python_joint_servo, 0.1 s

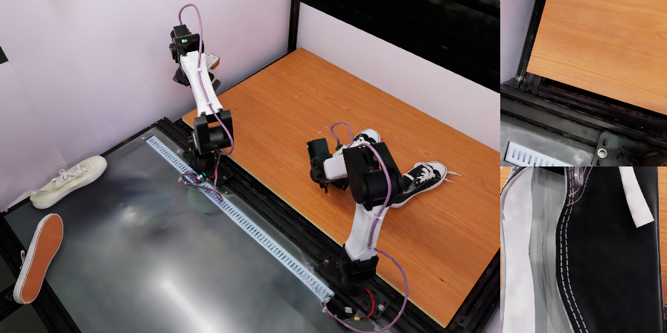R joints 60 99 43 -1 40 42, 278 -52 36, 76 3 -65, 6 -100 3, 67. L joints 65 44 67 -90 11 48, 81 406 231, 34 27 -90, 28 -94 -17, 88. Camera -504 -418 1026, 45 46 -76, 71 -70 0
right.servo_j([1.039, 1.726, 0.751, -0.011, 0.693, 0.729])
right.gripper.move(0.067)
left.servo_j([1.130, 0.769, 1.176, -1.568, 0.191, 0.840])
left.gripper.move(0.088)

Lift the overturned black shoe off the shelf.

right.servo_j([1.025, 1.742, 0.788, -0.041, 0.798, 0.816])
right.gripper.move(0.026)
left.servo_j([1.431, 0.867, 1.186, -1.628, -0.005, 0.663])
